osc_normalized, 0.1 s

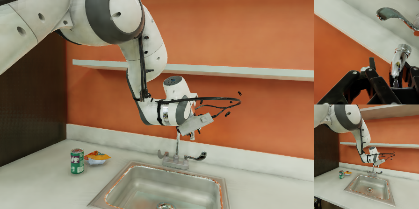R 779 -301 193, 64 -24 -73, -28 81 -51, 37. Camera -81 -359 459, 95 28 -16, 29 -96 6

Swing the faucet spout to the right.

[0.000, 0.000, 0.000, 0.000, 0.000, 0.000, 0.13]
